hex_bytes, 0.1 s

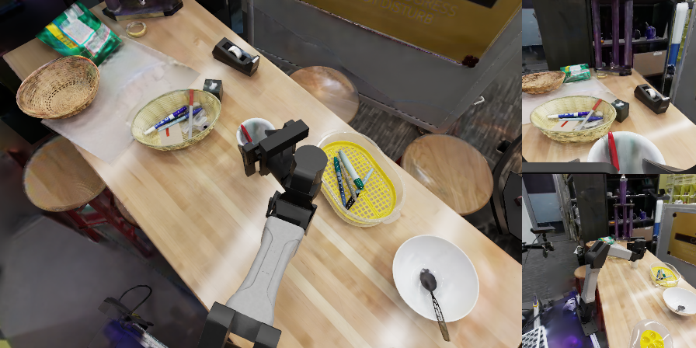R -13 645 388, -55 10 83, 84 2 55, 69. Camera 786, 0 90 43, 100 0 0

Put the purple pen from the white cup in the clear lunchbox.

8028048038008008000DB
